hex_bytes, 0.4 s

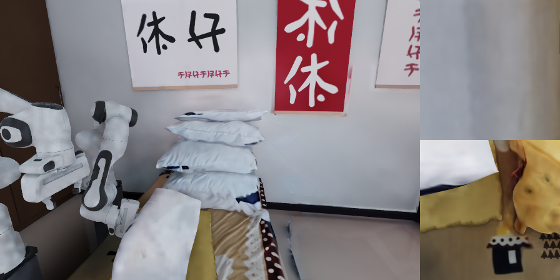R -453 331 573, 0 100 -2, -15 -2 -99, 78. L -325 630 852, 96 28 -2, -28 96 1, 17. Camera 801, 0 25 97, 100 0 0

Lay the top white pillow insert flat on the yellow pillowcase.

8008008008008008000007EB97E854800800800FFF
